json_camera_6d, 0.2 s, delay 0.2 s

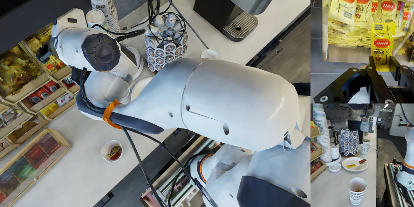R -331 -191 568, -69 -29 67, -57 78 -26, 29. Camera 882, 0 -31 -95
{"arm": {"position": [-0.331, -0.191, 0.568], "rotation": [0.446, 0.560, 0.698, -0.574, 0.778, -0.257], "gripper": 0.029}}

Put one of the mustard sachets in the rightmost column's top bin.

{"arm": {"position": [-0.385, -0.227, 0.585], "rotation": [0.415, 0.540, 0.732, -0.574, 0.780, -0.250], "gripper": 0.000}}
